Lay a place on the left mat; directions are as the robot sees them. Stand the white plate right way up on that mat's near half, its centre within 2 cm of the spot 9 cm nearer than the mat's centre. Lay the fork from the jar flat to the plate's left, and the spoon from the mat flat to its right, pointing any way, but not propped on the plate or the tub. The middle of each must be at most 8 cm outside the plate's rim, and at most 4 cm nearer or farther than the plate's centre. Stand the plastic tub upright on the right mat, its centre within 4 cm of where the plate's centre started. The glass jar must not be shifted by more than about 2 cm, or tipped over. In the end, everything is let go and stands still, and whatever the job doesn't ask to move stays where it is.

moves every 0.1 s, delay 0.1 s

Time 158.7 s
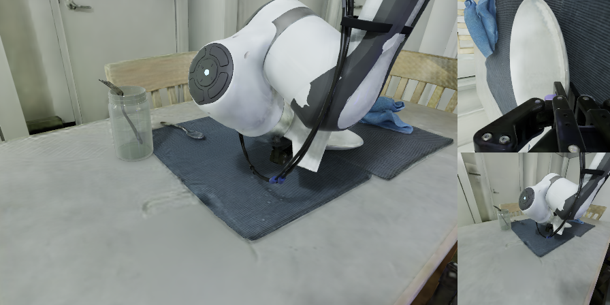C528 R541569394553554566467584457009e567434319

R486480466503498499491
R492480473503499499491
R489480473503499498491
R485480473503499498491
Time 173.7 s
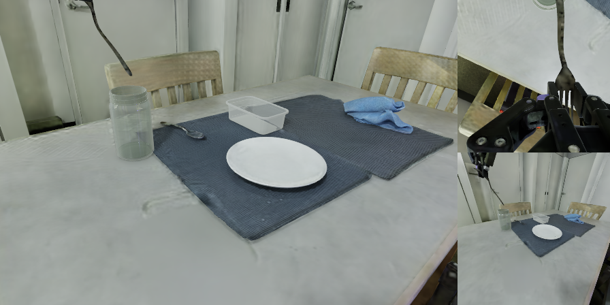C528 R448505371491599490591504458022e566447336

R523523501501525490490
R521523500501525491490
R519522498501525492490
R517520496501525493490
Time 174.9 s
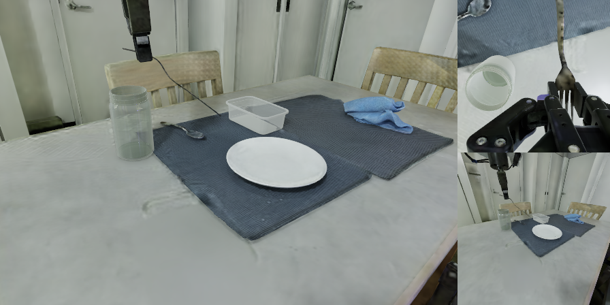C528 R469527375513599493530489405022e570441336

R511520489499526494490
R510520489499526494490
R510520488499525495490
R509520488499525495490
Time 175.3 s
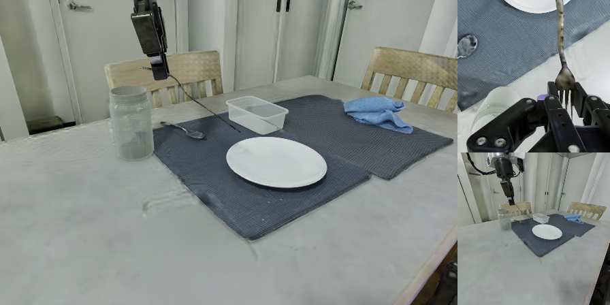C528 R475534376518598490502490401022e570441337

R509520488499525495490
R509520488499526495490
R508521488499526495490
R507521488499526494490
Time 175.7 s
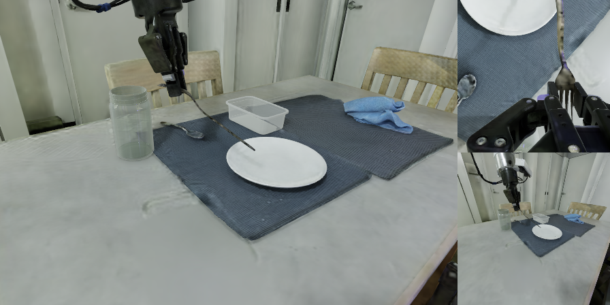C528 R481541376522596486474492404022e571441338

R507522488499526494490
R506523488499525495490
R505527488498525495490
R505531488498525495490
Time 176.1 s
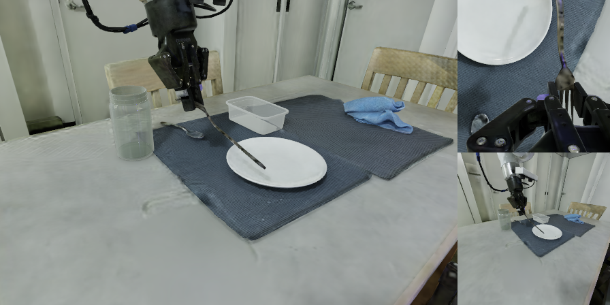C528 R488547377525595480448496415022e571442338

R502538489498524495490
R500545489498521496490
R495539489498516498490
R491539488498510499490
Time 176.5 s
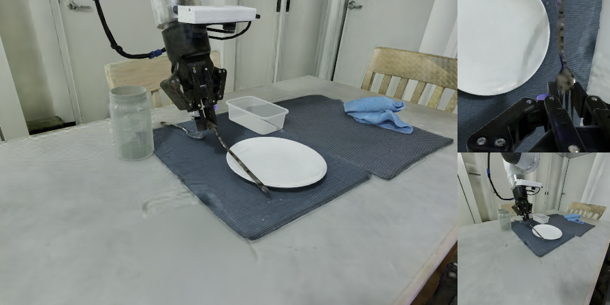C528 R493557377526593475429501429022e571444340

R487535488498506500490
R485532488498503501490
R483525488498502502490
R483524489498501502490
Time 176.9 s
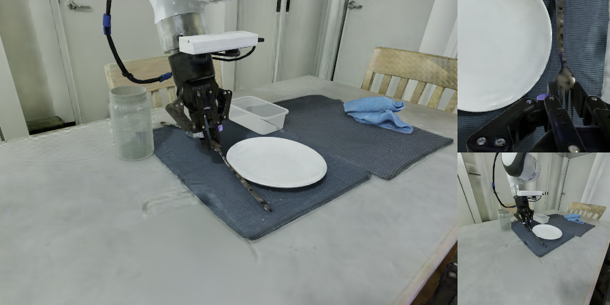C528 R495566377527593473424503435022e569447341

R483522490498500502490
R483521490498500502490
R482520490498500503490
R482520490498500503490
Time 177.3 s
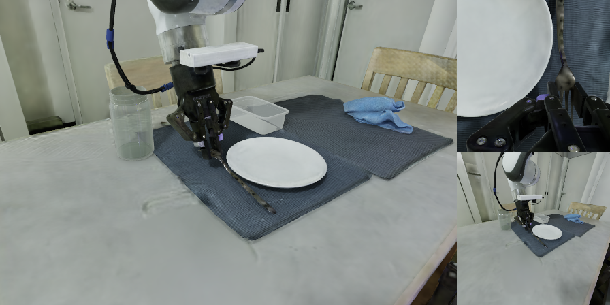C528 R495570377527593473424503435022e569449342

R482519490498500503490
R482519490498500502490
R482519490497499502490
R482516490498499502490
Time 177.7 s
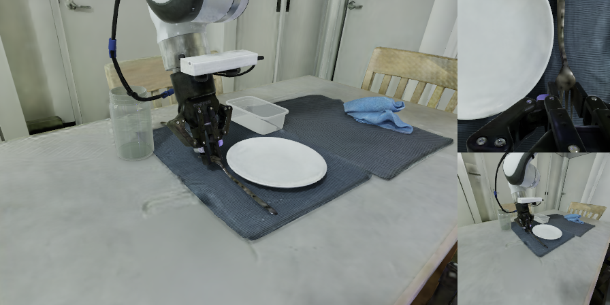C528 R496573376526593473424503435022e568450342

R481513491498499503490
R480510491498499503490
R480508491498499503490
R480508491498499503490
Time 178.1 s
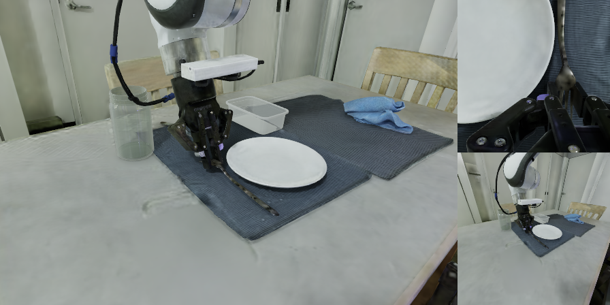C528 R496575376526593473424503435022e568451342

R480508491498499503490
R482507493
R486505497
R491502501
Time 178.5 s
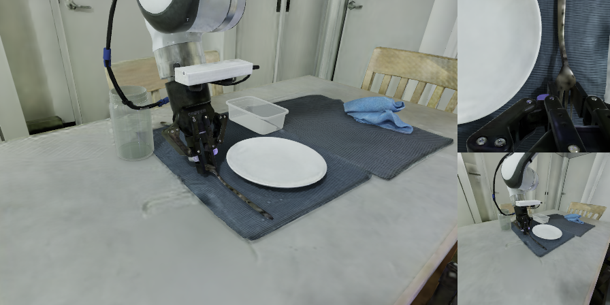C528 R492577374525593472424501435022e566453342

R496500503
R500498503
R502498502
R503498500
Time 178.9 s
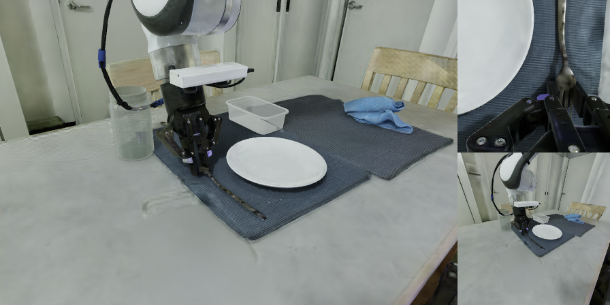C528 R490577374524593472424500435022e565455342

R503498499
R503498498
R503498498
R503498498
R503498498
R503498498
R503498498499500499516
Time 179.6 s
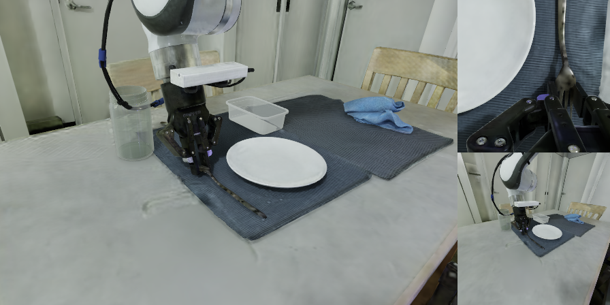C528 R490577375524593472424500435022e565455342

R503498498499500499516
R503498498499500499516
R502498499500500499509
R501498499
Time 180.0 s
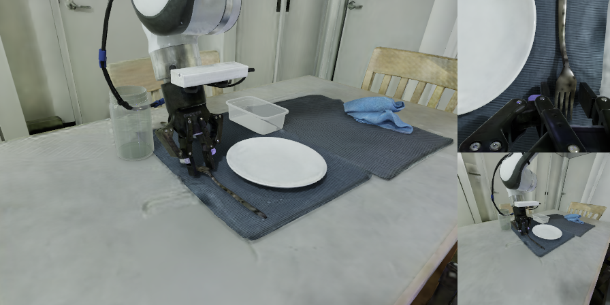C528 R491577374524593472424500435038e565455342

R501498499
hold
hold
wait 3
R499480503501500501500
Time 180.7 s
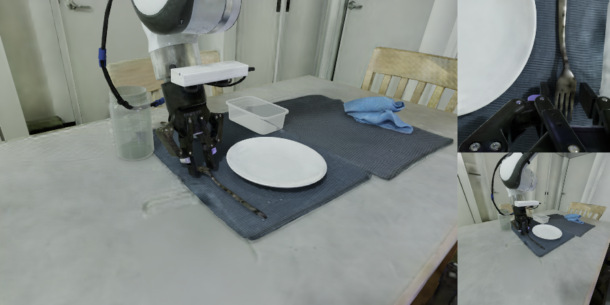C528 R491577374525593471424500435038e566455342

R498461506
R495459519505498505500
R492464532508497508500
R492475541510496510500
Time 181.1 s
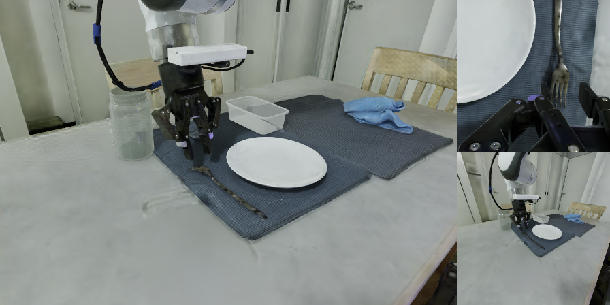C528 R489568377522594474425499434038e567451341

R496490535509496508500
R495500538510495509494
R491504542512494510494
R488504549513493511500
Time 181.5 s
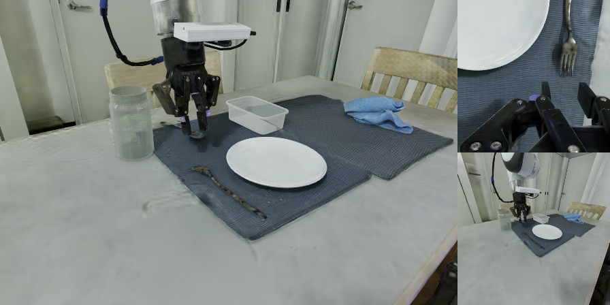C528 R486562386514597481426498433034e570447342

R491503539511495509500
R490502541511495509500
R488501545513494510500
R487501548514493511500
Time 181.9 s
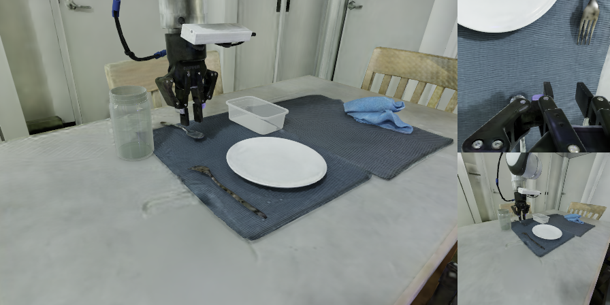C528 R483561398506599490429497430032e571447343

R489502540511494509500
R491503535510495508500
R490504532509495508500
R490505530509495507500
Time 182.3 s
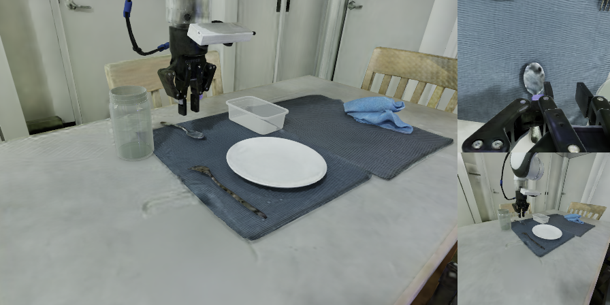C528 R480560408497600499432498427032e572447344

R491506528508495506500
R492506525508496505500
R492507522507496505500
R492508520507497504500
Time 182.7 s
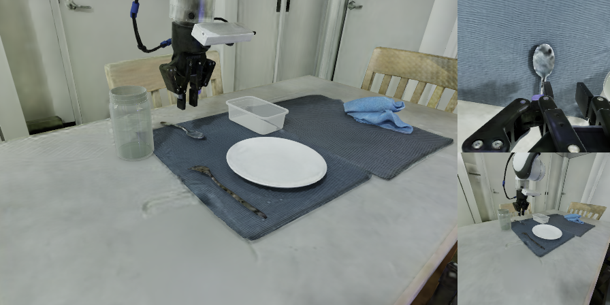C528 R479559414492600504433498425032e573447345

R493508519506497504500
R493508519506497504500
R493508519506496504500
R493508517505497503500
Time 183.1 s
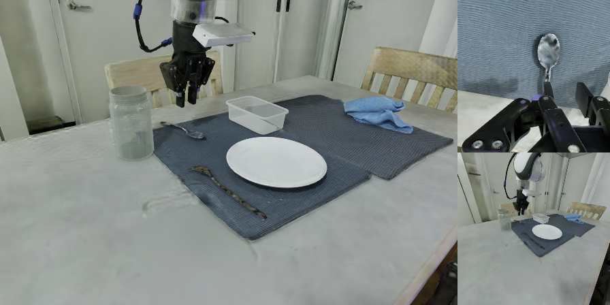C528 R478559417490599507434498425032e573447346

R494508514505497503500
R494508512504498502500
R494508511504498502500
R495508510504498502500
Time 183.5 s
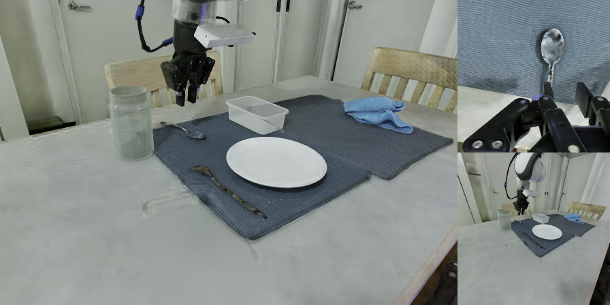C528 R478559418488599508435498424032e573448346

R495508510504498502500
R496508508503498501500
R497506506
R497502504
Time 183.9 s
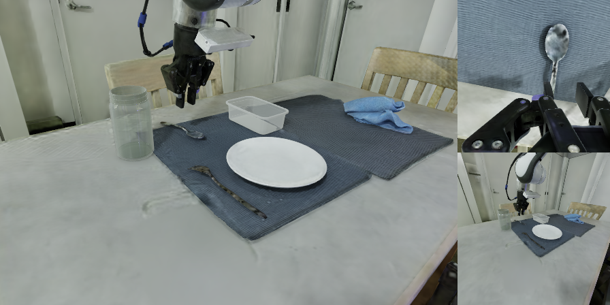C528 R477561420487599510436500423032e573449347

R496499503
R497498501
R498498500
hold
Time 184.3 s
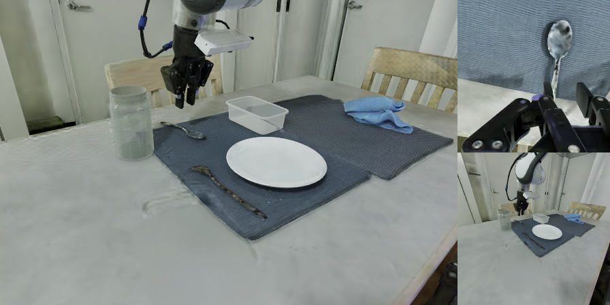C528 R477561421487598511436500423032e572450347

hold
hold
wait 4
R499513501499502500500
R498524503
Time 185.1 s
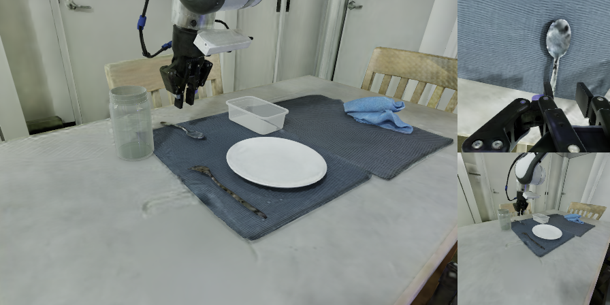C528 R476561421487598511436500423032e572450347

R497531504500504500500
R495530505500504500500
R494525506501504501500
R493519507501504501500
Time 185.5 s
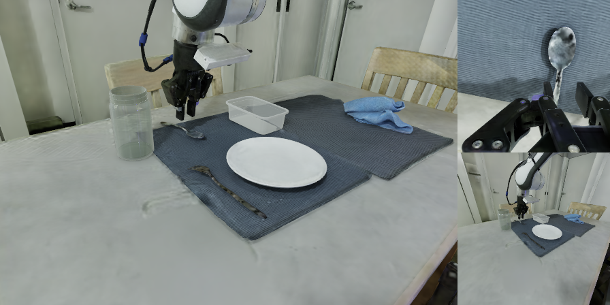C528 R477569420488599510436500423032e571455349

R493515506502504502500
R493512506502503502500
R494511505502503502500
R494510505502503501500
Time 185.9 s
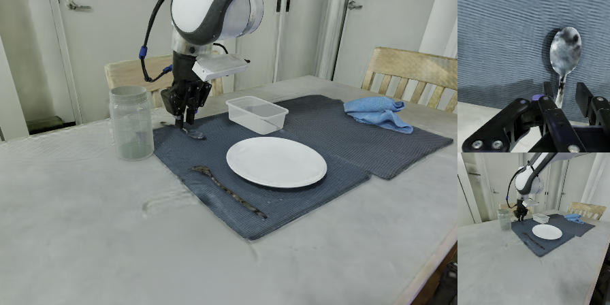C528 R476574421488599509436499424032e570459350

R494510505502503501500
R495510505502503501500
R495507504502503501500
R496504504502503501500
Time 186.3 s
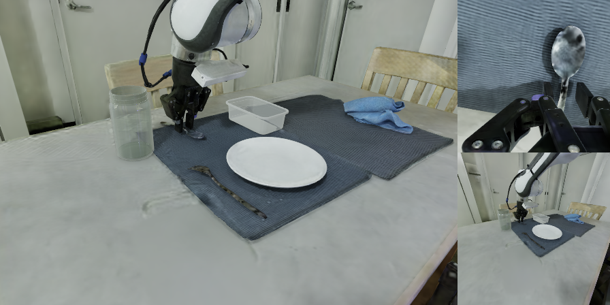C528 R476577422488599509435499424032e569462350

R496501504502503501500
R496500503502503501500
R496500503502503501500
R497500502502503501500
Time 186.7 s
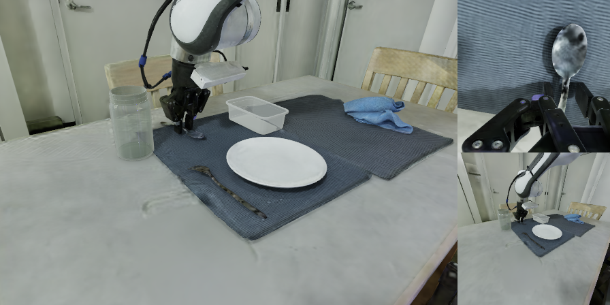C528 R475578422487599510435499424032e569463350

R499501501
R500501501501501500468
R501501500501500500468
R501500500500500500471
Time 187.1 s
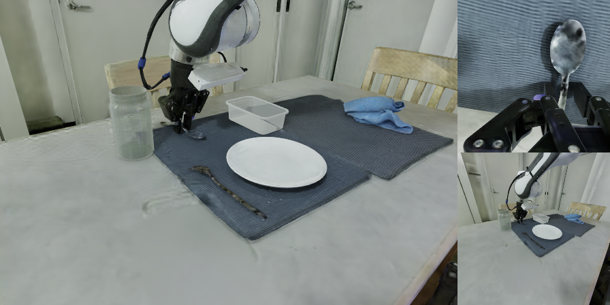C528 R474578423487598511433500426024e568463350

R501500500500500500481
R501500499500500500490
R501500499500500500490
R501500499500500500490
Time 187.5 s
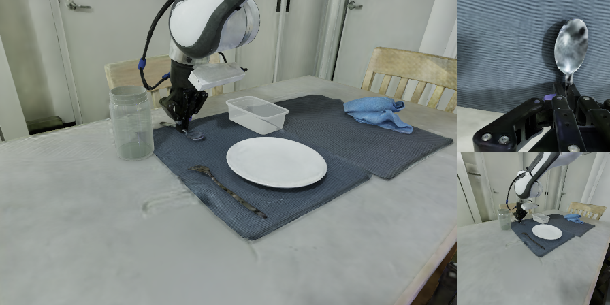C528 R474578423487598512433500426010e568463350

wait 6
R501500499
R501500499
R501499499
R501499499
R501499499
R501499499
R501499499
R501499499
R501499499
R501499499
R501500499
hold
hold
hold
R505480497
R509461494
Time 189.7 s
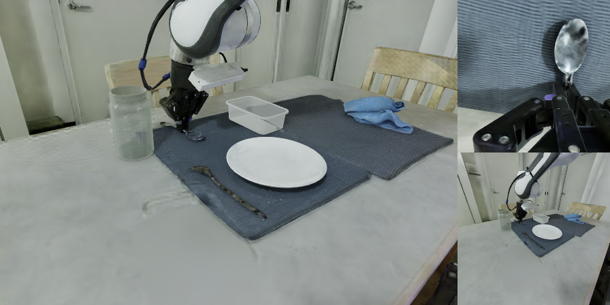C528 R475578423487598512433500426010e569462349

R525449486500501500490
R540443479
R550454474499502500490
R554466472
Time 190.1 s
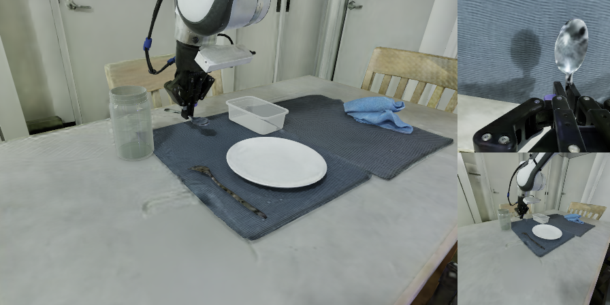C528 R480566420487598513433501426010e572450347

R554476472499503500490
R540485478
R537486478
R536484479499501501490
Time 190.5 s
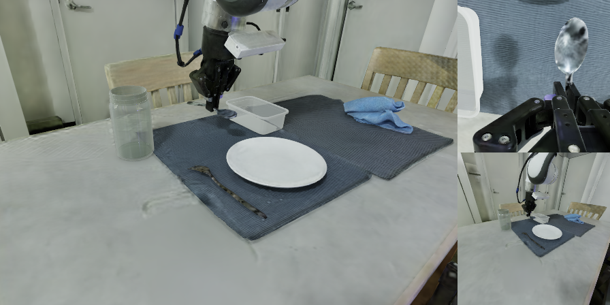C528 R494560413489599512431501428010e580435342

R539482479499502502490
R530483484
R532483484
R533483484500501502490
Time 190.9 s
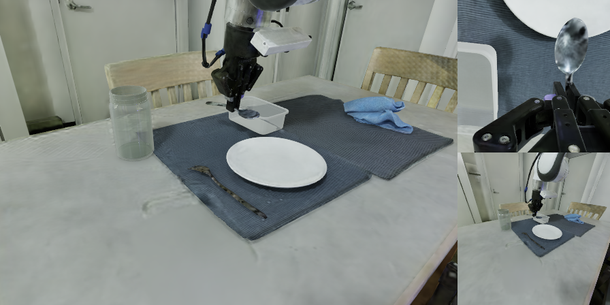C528 R506557408490599512429501429010e586427338

R537484482500502502490
R528485486
R530487488
R532489489500501503490
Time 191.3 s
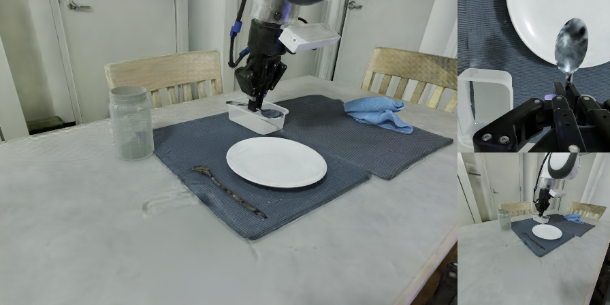C528 R517555403490599512428501431010e592420334

R537491490500501503490
R528492493
R529495497501500502490
R531500500
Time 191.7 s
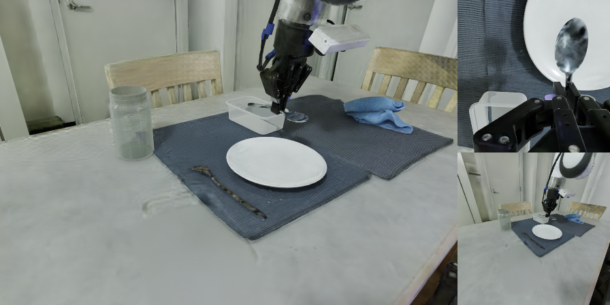C528 R529555400491599512425501434010e598416331

R535504503501499502490
R526503505
R525507509
R524510511501498502490
